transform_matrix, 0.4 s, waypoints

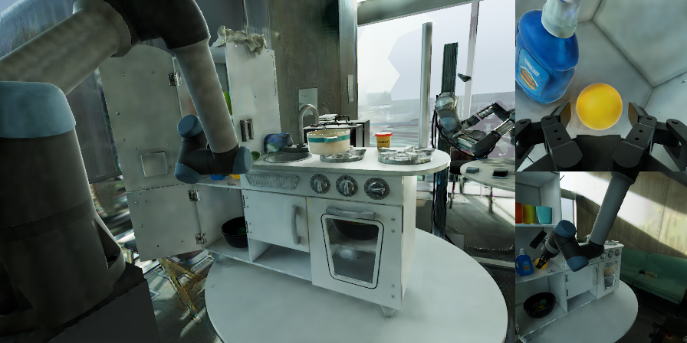R 704 327 415, 77 15 -63, 54 -67 50, 70. Camera -86 -367 639, 78 58 -23, 57 -81 -10
matrix: 0.348 0.541 0.766 0.704 0.725 -0.673 0.146 0.327 0.595 0.504 -0.626 0.415; gripper: 0.070

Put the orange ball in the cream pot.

matrix: 0.351 0.542 0.763 0.722 0.727 -0.671 0.142 0.332 0.590 0.505 -0.630 0.402; gripper: 0.030
